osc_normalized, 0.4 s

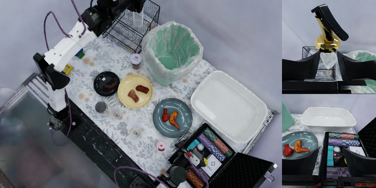R 327 -319 89, 98 -8 -16, -7 -99 11, 91. L 613 288 375, 98 9 -16, 9 -100 1, 58. Camera 188 -95 963, 18 16 -97, 66 -75 0

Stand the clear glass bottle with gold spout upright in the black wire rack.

[0.000, 0.000, 0.000, 0.000, 0.000, 0.000, -0.99, -0.003, -0.012, -0.096, -0.004, -0.008, 0.000, 0.27]
